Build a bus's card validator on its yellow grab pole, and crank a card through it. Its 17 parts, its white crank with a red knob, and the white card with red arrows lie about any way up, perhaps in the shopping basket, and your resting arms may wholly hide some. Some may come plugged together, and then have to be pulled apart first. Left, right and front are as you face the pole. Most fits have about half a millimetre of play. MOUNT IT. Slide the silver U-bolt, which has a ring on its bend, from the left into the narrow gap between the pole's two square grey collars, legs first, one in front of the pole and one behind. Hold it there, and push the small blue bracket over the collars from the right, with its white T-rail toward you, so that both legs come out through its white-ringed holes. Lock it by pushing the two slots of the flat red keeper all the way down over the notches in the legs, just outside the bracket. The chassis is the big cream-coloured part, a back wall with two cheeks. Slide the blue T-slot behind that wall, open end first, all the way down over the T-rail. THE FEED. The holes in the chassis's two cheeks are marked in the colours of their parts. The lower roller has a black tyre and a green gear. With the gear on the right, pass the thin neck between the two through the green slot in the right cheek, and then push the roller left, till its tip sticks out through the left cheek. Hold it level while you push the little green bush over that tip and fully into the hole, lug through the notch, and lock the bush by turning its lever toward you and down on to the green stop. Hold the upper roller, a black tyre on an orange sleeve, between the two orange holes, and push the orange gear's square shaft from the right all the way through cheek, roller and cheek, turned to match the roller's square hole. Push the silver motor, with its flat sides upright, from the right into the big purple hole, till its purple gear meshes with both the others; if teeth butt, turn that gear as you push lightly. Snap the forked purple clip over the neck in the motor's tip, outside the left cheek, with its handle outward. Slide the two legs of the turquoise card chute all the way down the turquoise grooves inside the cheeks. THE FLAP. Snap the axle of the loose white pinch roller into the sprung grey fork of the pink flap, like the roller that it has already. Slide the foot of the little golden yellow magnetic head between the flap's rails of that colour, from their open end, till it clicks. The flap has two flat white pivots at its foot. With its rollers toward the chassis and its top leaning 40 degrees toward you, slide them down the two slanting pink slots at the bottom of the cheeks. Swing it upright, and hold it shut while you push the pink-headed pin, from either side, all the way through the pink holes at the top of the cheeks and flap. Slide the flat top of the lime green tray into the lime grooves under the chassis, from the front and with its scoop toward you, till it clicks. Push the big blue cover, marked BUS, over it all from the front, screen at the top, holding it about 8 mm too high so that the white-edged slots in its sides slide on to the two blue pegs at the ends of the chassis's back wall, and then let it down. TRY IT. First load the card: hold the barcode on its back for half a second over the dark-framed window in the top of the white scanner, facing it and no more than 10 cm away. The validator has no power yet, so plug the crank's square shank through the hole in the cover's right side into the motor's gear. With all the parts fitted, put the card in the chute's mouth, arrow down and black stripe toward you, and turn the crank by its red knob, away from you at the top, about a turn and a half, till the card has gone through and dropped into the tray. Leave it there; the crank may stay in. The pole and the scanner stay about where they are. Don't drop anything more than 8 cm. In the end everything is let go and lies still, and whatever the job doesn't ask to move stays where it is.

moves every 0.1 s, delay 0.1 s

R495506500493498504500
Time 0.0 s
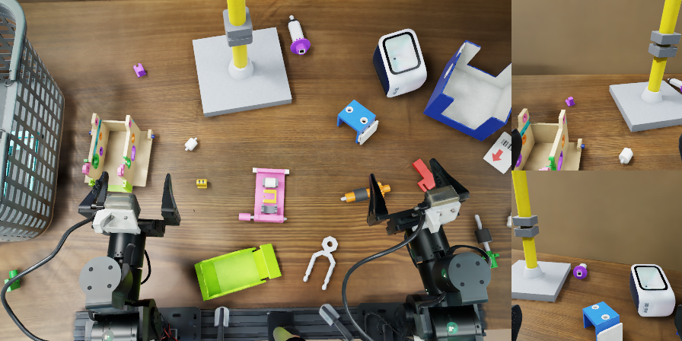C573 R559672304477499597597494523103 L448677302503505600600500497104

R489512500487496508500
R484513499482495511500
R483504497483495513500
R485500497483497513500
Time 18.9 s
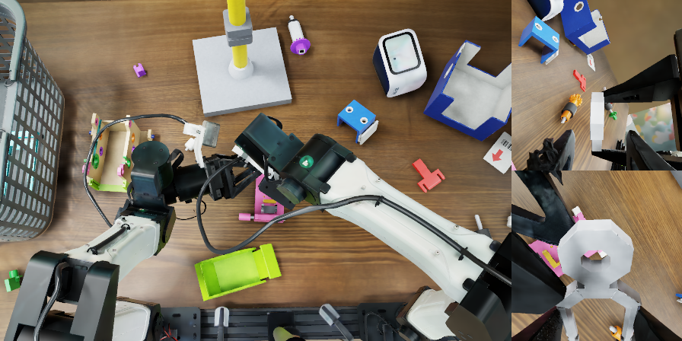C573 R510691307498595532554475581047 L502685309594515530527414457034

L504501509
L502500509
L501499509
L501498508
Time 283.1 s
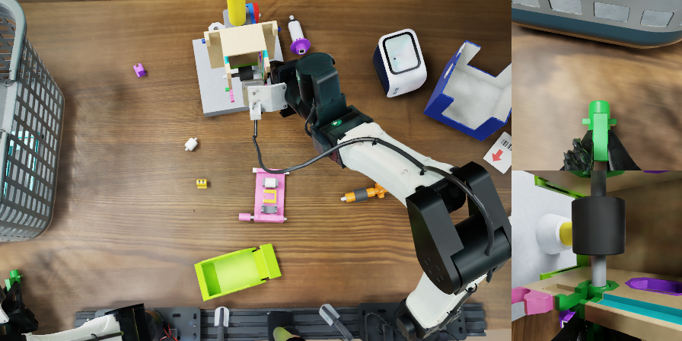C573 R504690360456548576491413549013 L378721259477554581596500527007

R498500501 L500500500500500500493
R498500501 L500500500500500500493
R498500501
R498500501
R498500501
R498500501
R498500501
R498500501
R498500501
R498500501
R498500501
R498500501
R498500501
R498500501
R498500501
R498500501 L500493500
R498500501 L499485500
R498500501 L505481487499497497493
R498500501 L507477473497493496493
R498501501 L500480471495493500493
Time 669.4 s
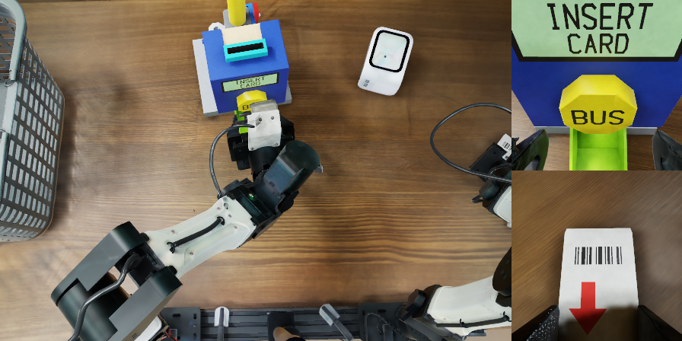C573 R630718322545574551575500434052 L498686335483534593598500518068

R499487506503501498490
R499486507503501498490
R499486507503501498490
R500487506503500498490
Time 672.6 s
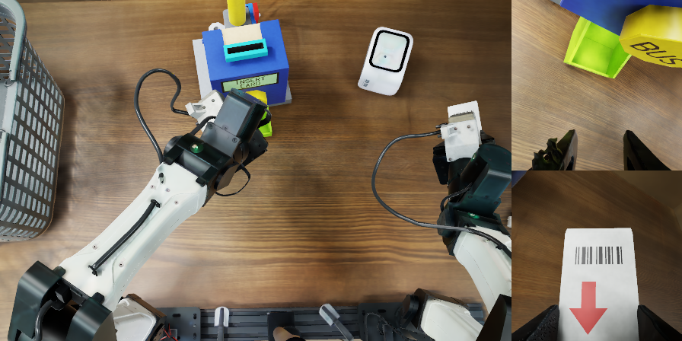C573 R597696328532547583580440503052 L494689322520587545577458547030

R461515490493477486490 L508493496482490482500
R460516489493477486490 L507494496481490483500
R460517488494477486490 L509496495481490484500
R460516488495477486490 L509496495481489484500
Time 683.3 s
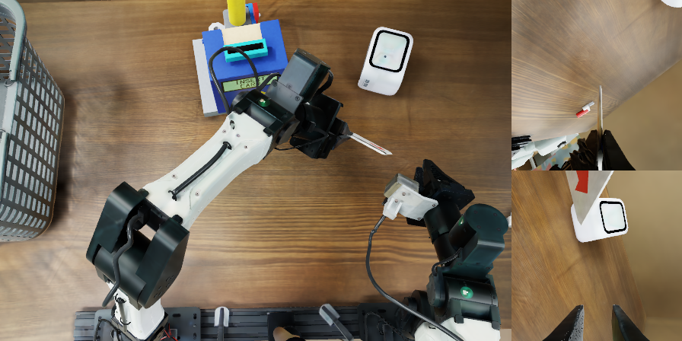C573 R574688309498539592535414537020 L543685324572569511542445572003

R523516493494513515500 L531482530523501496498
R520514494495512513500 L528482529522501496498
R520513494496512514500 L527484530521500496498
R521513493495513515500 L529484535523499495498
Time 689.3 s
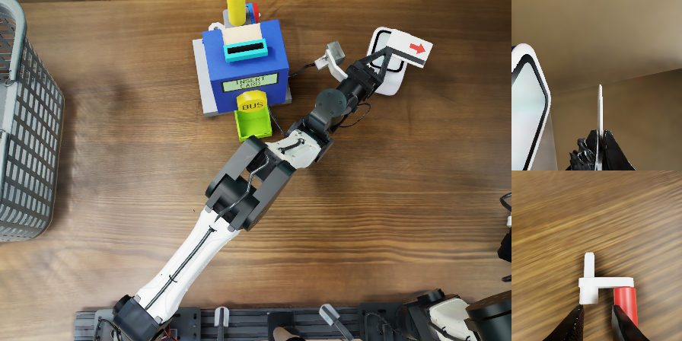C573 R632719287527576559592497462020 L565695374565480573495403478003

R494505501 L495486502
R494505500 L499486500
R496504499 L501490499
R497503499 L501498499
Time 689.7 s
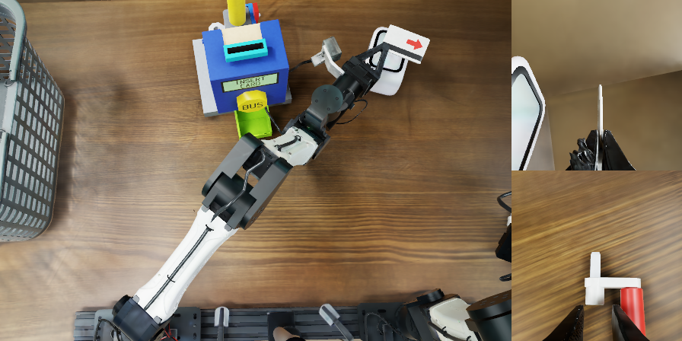C573 R631720287526577559593497463020 L564690375565478573493403476003

R499502499 L501503499
L501504499
L501504499
L501504499
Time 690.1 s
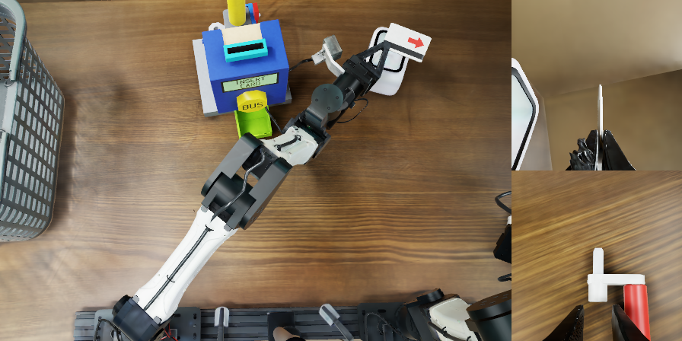C573 R630720287526577558593497463020 L564690375565478573493403476003

L501504499
L501504499
L501504500
L500504500
L500504500
R501502502 L500504500
R502504504 L501503499
R501506505 L500503500
R501506504 L500504500
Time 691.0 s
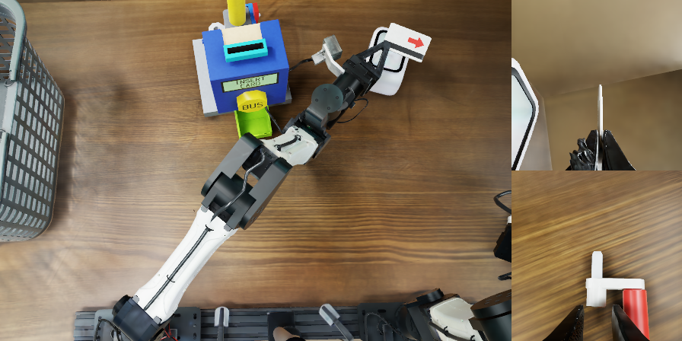C573 R631721288526577558593496464020 L564690375565478573493403476003

R501506504500502500500 L500503500
R501506504 L500503500
R501507504 L500503500
R501507503 L500503500
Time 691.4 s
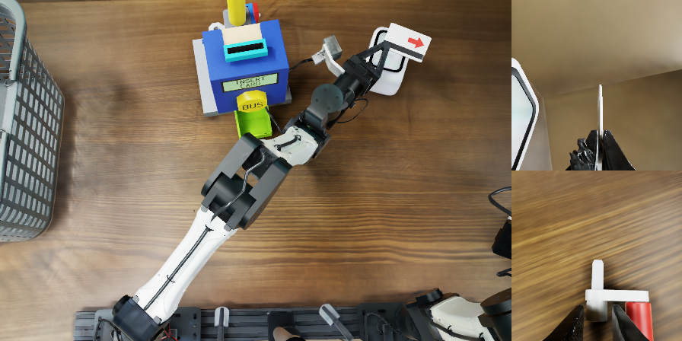C573 R632723290527576559593495464020 L564690375565478573493403476003

R501505502 L500503500
L500503500
L500503500
L500503500
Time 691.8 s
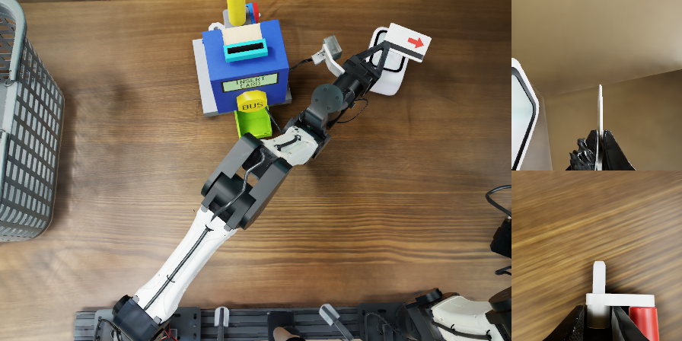C573 R632724290527577558593495463020 L564690375565478573493403476003

L499502501
L499502501
L500502500
L500502500
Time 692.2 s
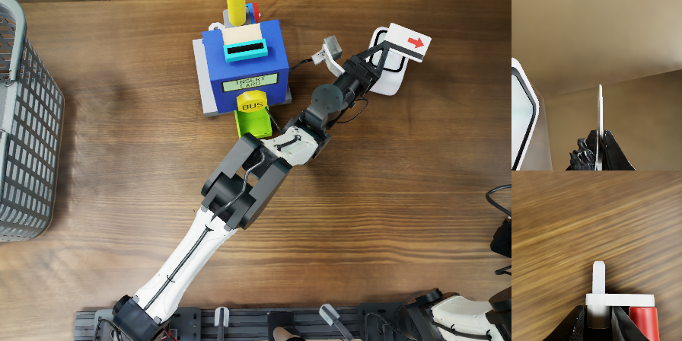C573 R632724290527577558593496463020 L564690375565478573493403476003

L500502500
L500502500
L500502500
L500502500
L500502500
R501500500499500499480
R501499500500500499480 L500502500
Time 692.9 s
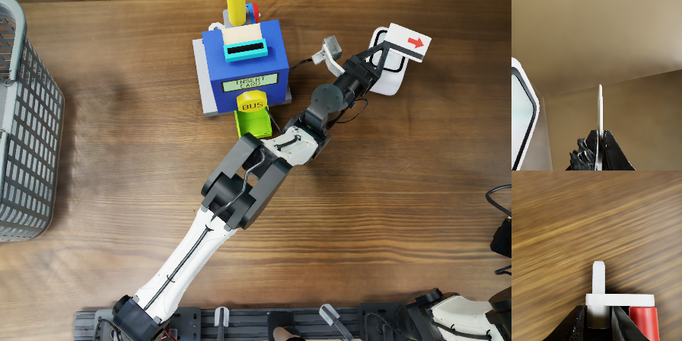C573 R632724291527577558593496463012 L564690375565478573493403476003

R501499499500500499488
R501499499500500500488
R501499499500500500488
hold
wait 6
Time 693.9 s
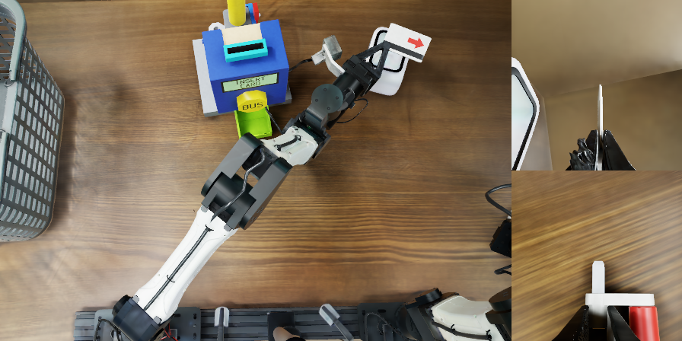C573 R632724291527577558593496463013 L564690375565478573493403476003

R501491500 L501497501501498507498
R501483500 L503493501503495515498
R497477510503493494490 L502485501506494520498
R496472523508487487490 L500462502511493520498
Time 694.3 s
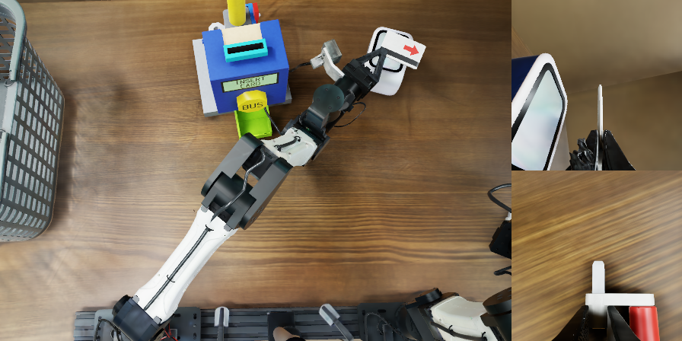C573 R630722290525579556593497463013 L564701375566492575509402482003

R491472531510482484490 L500441502515494519498
R483474534511479485490 L500431502517494519498
R475479532510477488490 L500435501517495519498
R472481530509477488490 L499445500515496521498
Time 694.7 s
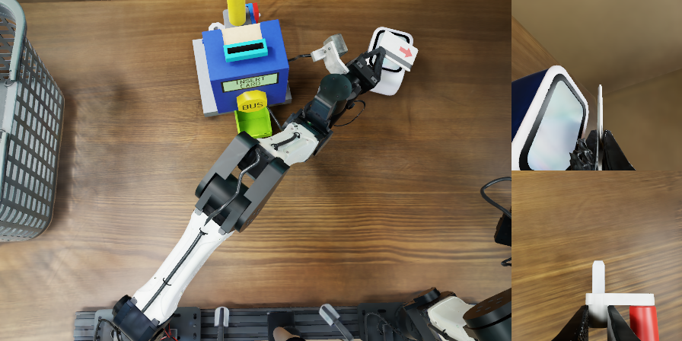C573 R629714298528569567596483478013 L564694376564501577533409475003

R470480531510476488490 L498454499514497522498
R469480531510476488490 L496453500515497522498
R468480530510476488490 L496450500516498521498
R467480529510477488490 L496447500516498521498
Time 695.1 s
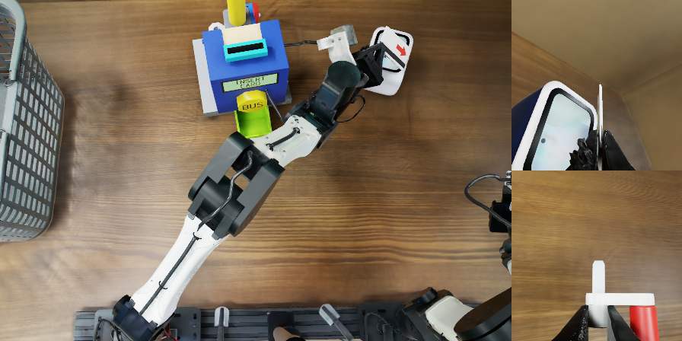C573 R623708308521560577595470497013 L563694376561514578556423470003

R466480528510477488490 L495445500516499521498
R465481528510477488490 L494445502516499521498
R464482527510476488490 L492446504516499521498
R463482526510476489490 L490446506516499521498
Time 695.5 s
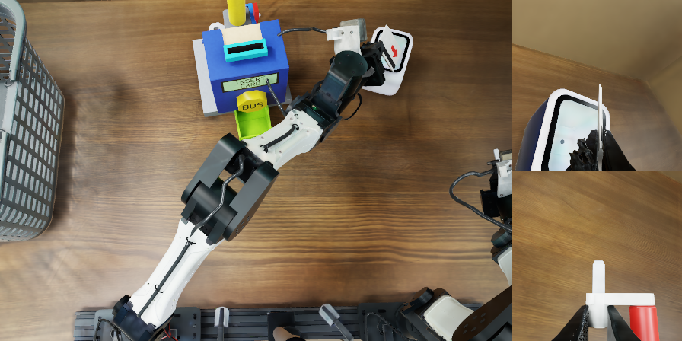C573 R615701317512549586589456513013 L562691375558523578572441464003

R462483526510476489490 L489447506516499522498
R461484527510476489490 L488448506516500522498
R461485528509477489490 L488448506516500522498
R461483528510477489490 L487448506515501522498
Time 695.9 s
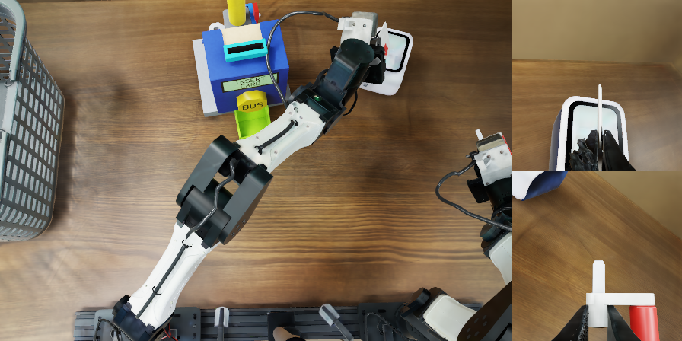C573 R605697325499541591578443526013 L560688375554532578583464458003

R462480530511477489490 L487447505515502522498
R462478531512477489490 L486446504515502522498
R460480531512477489490 L486445504515503521498
R459481530512477489490 L485443504515503521498
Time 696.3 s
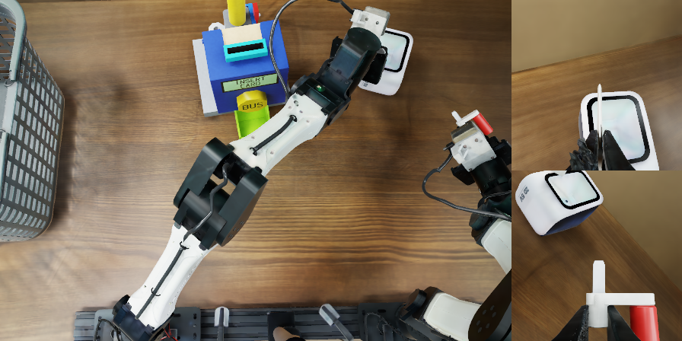C573 R594692334484532593564431535013 L557687375548542577587490452003

R469486521509483492490 L488444505514502513498
R468487520509483492490 L487440505514503512498
R465486522510482491490 L485438504514503513498
R469487519509484493490 L487436504513502510498
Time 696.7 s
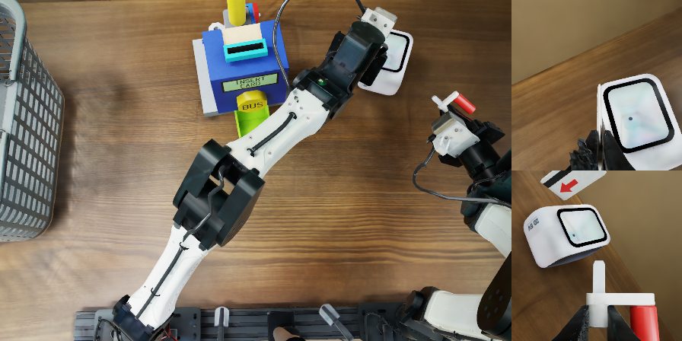C573 R585689341471527592551423538013 L555688374543549576584510446003

R466487519510484493490 L485432505514503510498
R463487520511483492490 L482432504514503512498
R466489517509485494490 L484435504513502509498
R465489516510485493490 L482435505513502510498
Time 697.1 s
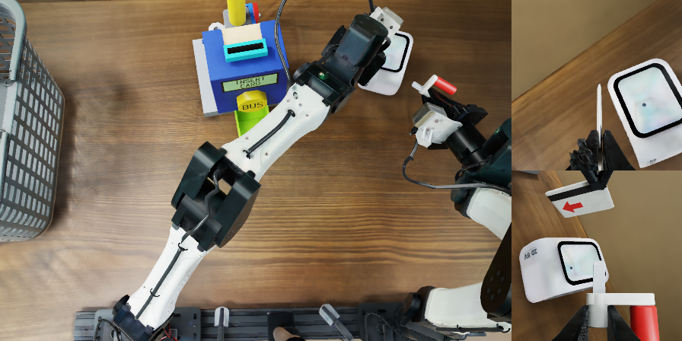C573 R576687347461521589539416537013 L552684374539552576577526442003

R462488518512484492490 L480436504513503512498
R465490515510485493490 L481438504512502510498
R463491514510485493490 L480435504513503510498
R460489515512484493490 L478434503513503512498
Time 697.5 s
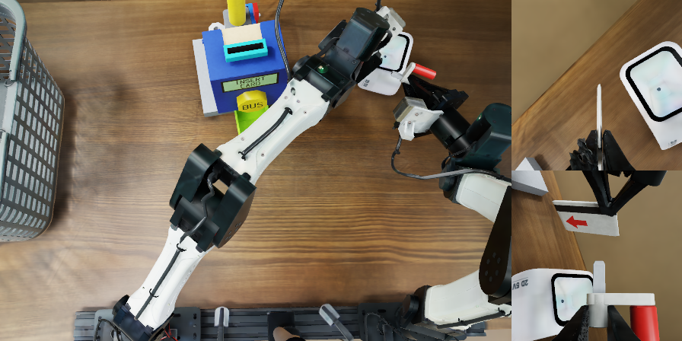C573 R567685352452517586529410534013 L549682373534556575569540439003

R462490514511485494490 L480436503512503509498
R461492513511485493490 L479435503512503510498
R458491513513485493490 L477436501512504512498
R461491511512486493490 L479438502512503510498
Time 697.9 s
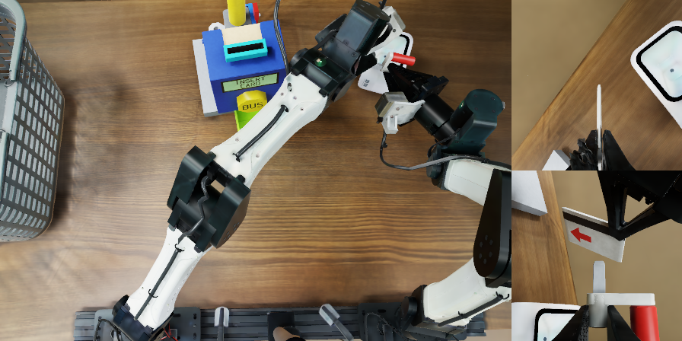C573 R556683358442511581518405526013 L545679373529560575557552436003

R459493510512486493490 L478437501512503510498
R457493511513486493490 L476437500512504512498
R460494509512487494490 L477439500511503510498
R458495508513487494490 L476437501511504510498
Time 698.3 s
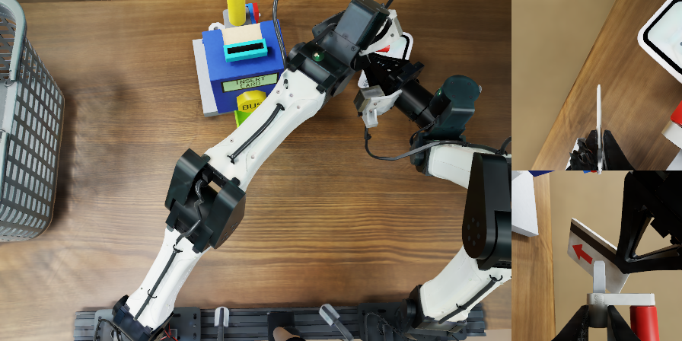C573 R544682362433507574509402516013 L541677372524562575543562434003

R456494509514487494490 L474437500511504512498
R459495507513488494490 L476439500511503510498
R460496505512489494490 L473438499512504512498
R464495505512490495490 L471439497511504514498
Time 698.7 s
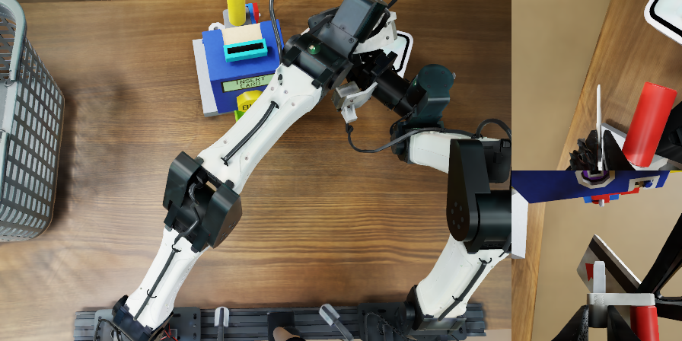C573 R533682365426502568502400505013 L536673371519564575529569433003

R470495503510491496490 L474441497510503510498
R475497499506494498490 L474439498511503510498
R480497496504496499490 L474441497510504510498
R481497496503497500490 L474443497509504510498
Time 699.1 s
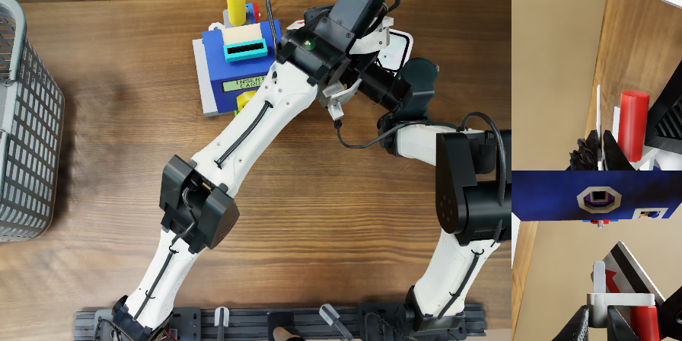C573 R526681366423500564498400499013 L531670370513566574512573433003

R485498497503497500490 L479445498509502505498
R488498498 L480447498509501504498
R489499499 L481450497509501504498
R488499498 L481450497508501504498
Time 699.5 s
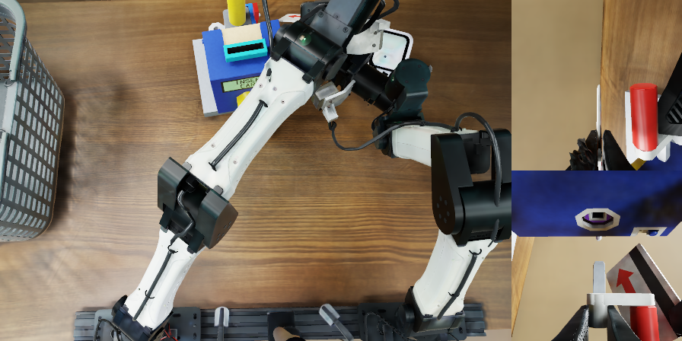C573 R524681365422500562498400497013 L528667369510566575501575434003

R487499498 L480450496508500503498
R488499498 L480449498509500502498
R488499498 L480455497508500503498
R490499499 L481457497507500502498
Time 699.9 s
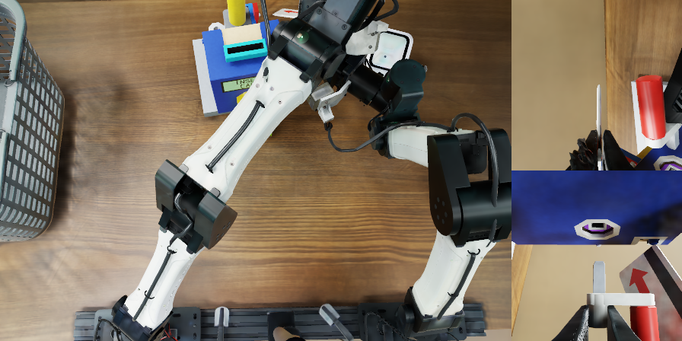C573 R522681365422500562498400497013 L526664369507565575494576435003

R492499499 L483457496507499500498
R493499499 L486458497507498498498
R493499499 L487458497507498497498
R493499499 L488458497507498496498
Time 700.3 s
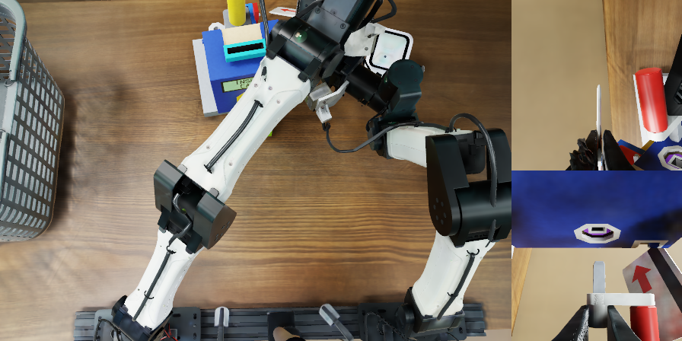C573 R521681365422499562498400497013 L524664369505566575490575435003

R495500499 L488458497507498495498
R497499500 L489461497506498496498
L492471498505498497498
L497488500502499498498
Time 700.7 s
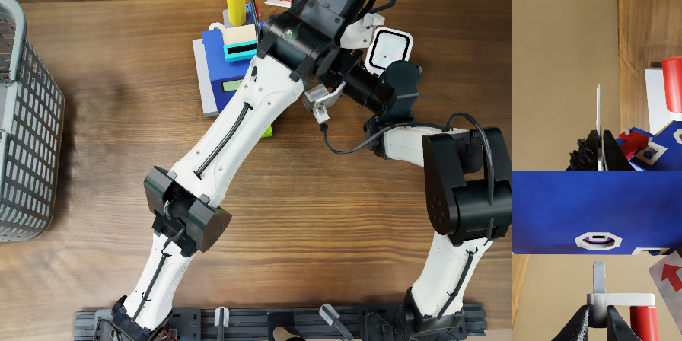C573 R520681365421499562498400496013 L521652368507560579495580440003

L501505501
L503511502
L502511502
L503511502
L503511502
L503510502
L503510502
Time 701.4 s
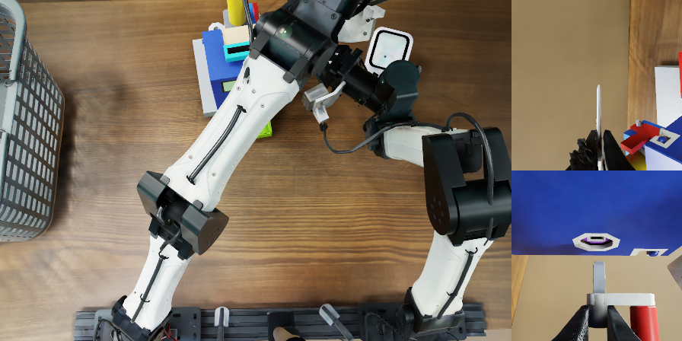C573 R519681365421499562498400496013 L521651368507560580495580441003

L503510501
L502507500
L501504500
L501504500
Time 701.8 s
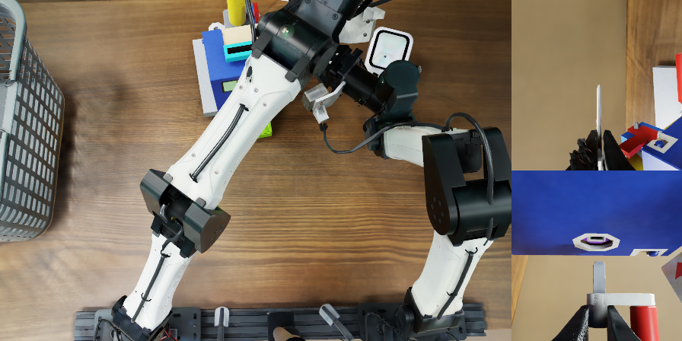C573 R519681365421499561498400496013 L521652368506560579495580440003

L501504500
R498501500 L500504500
R495502500 L500504500
R493503500 L500503500
R492502499
R493501500
R494500500
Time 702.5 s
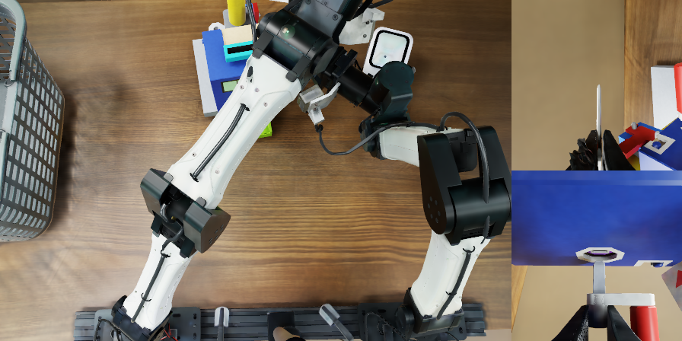C573 R516681364421499561498400496013 L521653368506561579495579439003

R496500500
hold
hold
hold
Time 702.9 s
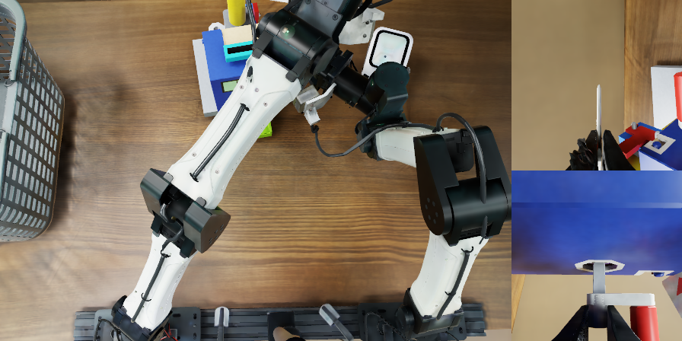C573 R515681364421499561498400496013 L521653368506561579495579439003

hold
R500500500
R498500500
R496499499
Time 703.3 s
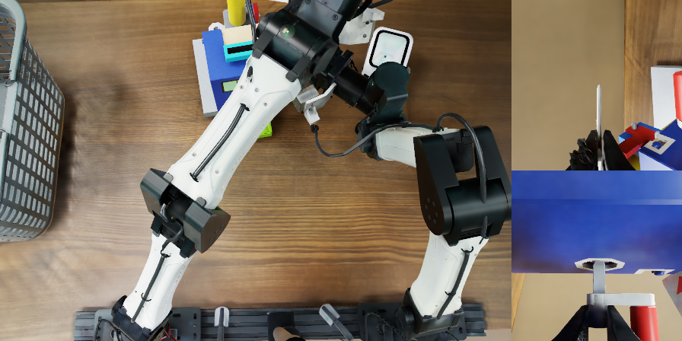C573 R515681364421499562498400496013 L521653368506561579495579439003

R495499499
R494500499
R494500499
R493500499
